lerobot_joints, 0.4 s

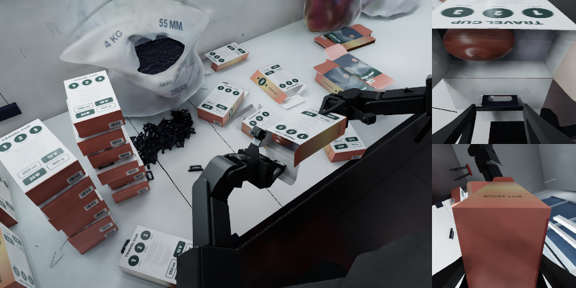R joints -42 52 74 -76 12 -13 -73, 392 -190 242, -8 99 11, 31 -8 95, 54. L joints 27 -24 -36 87 70 -48 -60, 368 13 217, -9 -89 -44, -95 -6 31, 51. Camera 77 399 832, 54 -37 -75, -58 -82 -1
{"right_j1.pos": -42.3, "right_j2.pos": 51.6, "right_j3.pos": 74.3, "right_j4.pos": -76.5, "right_j5.pos": 11.8, "right_j6.pos": -13.4, "right_j7.pos": -73.4, "right_grip.pos": 54, "left_j1.pos": 27.0, "left_j2.pos": -24.0, "left_j3.pos": -36.3, "left_j4.pos": 87.0, "left_j5.pos": 70.4, "left_j6.pos": -47.5, "left_j7.pos": -59.9, "left_grip.pos": 51}

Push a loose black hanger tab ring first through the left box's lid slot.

{"right_j1.pos": -42.3, "right_j2.pos": 51.6, "right_j3.pos": 74.3, "right_j4.pos": -76.5, "right_j5.pos": 11.8, "right_j6.pos": -13.5, "right_j7.pos": -73.3, "right_grip.pos": 50, "left_j1.pos": 26.5, "left_j2.pos": -22.6, "left_j3.pos": -36.2, "left_j4.pos": 86.4, "left_j5.pos": 68.2, "left_j6.pos": -47.8, "left_j7.pos": -57.7, "left_grip.pos": 40}
